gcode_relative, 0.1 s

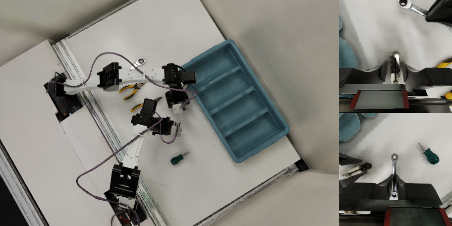R 333 -105 64, 52 -47 -71, -66 -75 1, 11. L 436 -25 19, -22 -66 -72, -95 32 0, 48. Camera 294 -176 1340, 6 10 -99, 85 -52 0

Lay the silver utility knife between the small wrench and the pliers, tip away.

T1 G91 G1 X0.0 Y0.0 Z0.0 A0.0 B0.0 C0.0 S0.0
T2 G91 G1 X0.0 Y0.0 Z0.0 A0.0 B0.0 C0.0 S48.2
